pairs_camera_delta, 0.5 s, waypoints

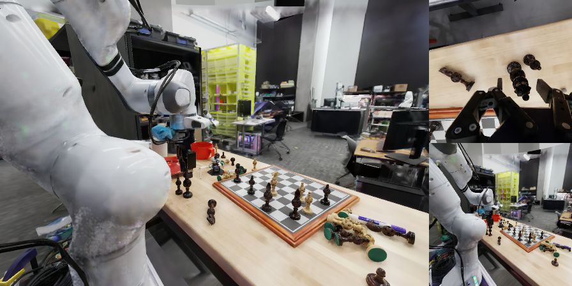R -102 107 649, 1 97 25, -48 -22 85, 58. Camera 361, -1 -97 -25

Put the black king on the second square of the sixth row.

position x=+0 y=+4 z=+4 rotation rx=-0.1 ry=-0.1 rz=+0.2 grip=+1
